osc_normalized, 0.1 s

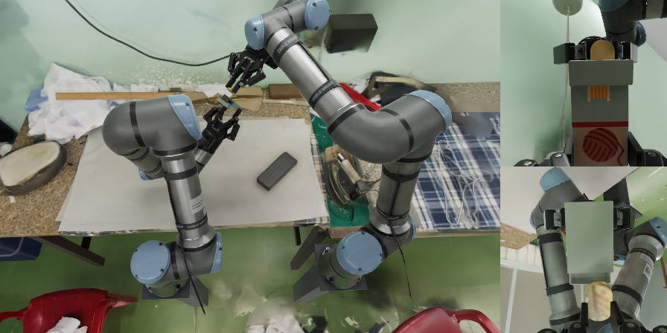R 460 53 442, -61 62 -49, -71 -70 1, 23. L 467 55 343, 60 -62 51, -72 -69 1, 48. Camera -186 36 1078, 50 -3 -87, -4 -100 1

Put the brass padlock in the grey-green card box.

[-0.007, 0.006, -0.006, -0.003, -0.003, -0.006, 1.00, 0.000, 0.000, 0.000, 0.000, 0.000, 0.000, 0.83]
